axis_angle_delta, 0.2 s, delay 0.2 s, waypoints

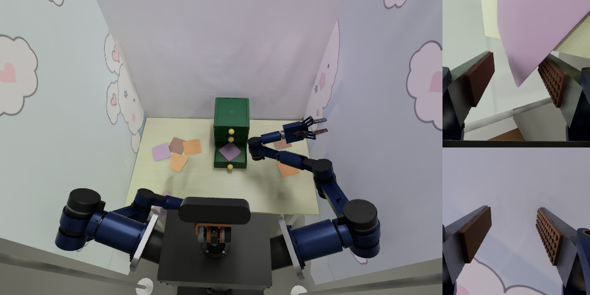R 526 -457 342, 12 -95 27, -45 -30 -84, 46. L 204 288 7, 3 91 -42, -1 -42 -91, 44. Camera -187 -29 1282, 52 3 -85, 4 -100 -1

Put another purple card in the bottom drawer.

right position: 0.1 0.1 -0.1; rotation: 0.33 0.44 0.84 0.3; gripper: 4.6
left position: -0.2 0.2 1.2; rotation: -0.86 0.39 -0.33 1.1; gripper: 2.7
